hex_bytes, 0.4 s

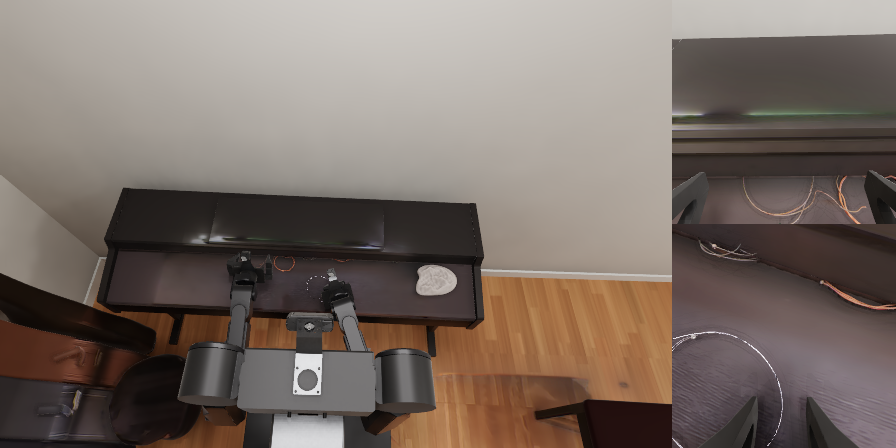R 10 1330 501, -18 70 69, 95 -6 31, 30. L -263 1243 570, 2 38 93, 100 2 -3, 99. Camera 1363, 1 87 49, 100 -2 0

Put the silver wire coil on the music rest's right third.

7E280F812800800800B3180080080080080080001E
